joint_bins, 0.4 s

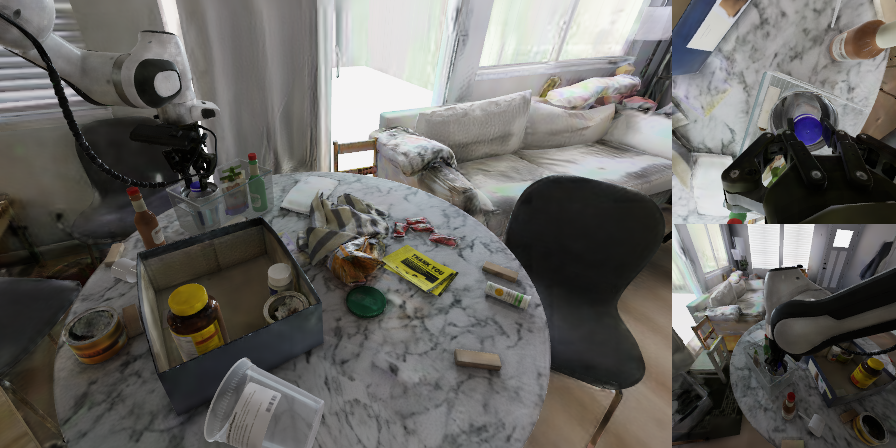R joints 12 31 8 -94 -5 126 1, 645 226 143, -1 1 -100, -34 94 2, 40. Camera 230 -506 551, 67 47 -57, 57 -82 0

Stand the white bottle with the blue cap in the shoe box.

128 127 128 129 129 126 128 3
